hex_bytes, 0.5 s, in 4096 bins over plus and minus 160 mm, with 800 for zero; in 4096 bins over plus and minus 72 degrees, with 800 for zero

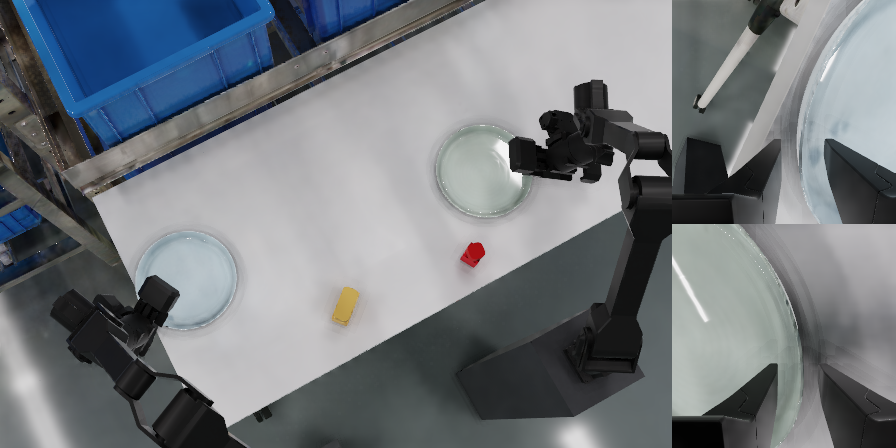R 374 1454 465, -38 92 -1, 92 38 -1, 21. L -321 1454 183, 22 93 31, 52 -38 76, 22. Camera 1475, 0 97 24, 100 0 0

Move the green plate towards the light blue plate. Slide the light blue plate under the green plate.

7F77FF8147FF7FA806FFF7F58008158007FC7FEFFF
